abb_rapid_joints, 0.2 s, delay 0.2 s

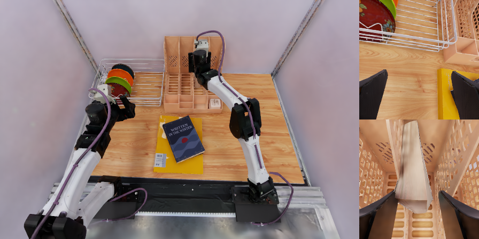R joints 26 138 126 -7 25 7, 633 -69 199, 95 1 -30, 1 -100 3, 57. L joints -4 50 39 -6 0 -14, 324 274 237, 95 -7 -30, 0 -97 23, 84. Camera -108 14 855, 51 2 -86, 1 -100 -1
T_ROB_R: MoveAbsJ [26.2,137.6,125.8,-7.2,24.6,6.9], vmax, fine, tool0;
T_ROB_R: g_MoveTo 56.9;
T_ROB_L: MoveAbsJ [-3.8,49.9,39.1,-5.8,0.4,-13.9], vmax, fine, tool0;
T_ROB_L: g_MoveTo 84.4;

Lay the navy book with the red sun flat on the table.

T_ROB_R: MoveAbsJ [25.2,137.4,125.8,-8.9,23.4,7.6], vmax, fine, tool0;
T_ROB_R: g_MoveTo 56.6;
